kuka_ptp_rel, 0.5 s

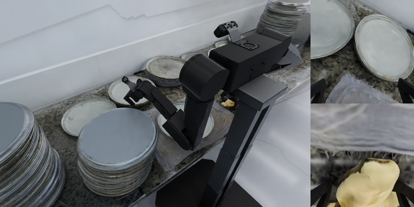R joints -4 64 51 -98 -6 43 36, 177 -368 12, 0 1 -100, 100 5 0, 87. L joints 6 7 10 114 6 15 -70, 438 235 219, 76 1 -65, 31 -89 35, 99. Camera -329 640 892, 61 -45 -66, -59 -80 0

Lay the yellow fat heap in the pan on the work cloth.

R: PTP_REL {A1 0.01, A2 0.31, A3 -0.14, A4 -0.48, A5 -0.34, A6 0.13, A7 0.44}
R: GRIP(77.5)
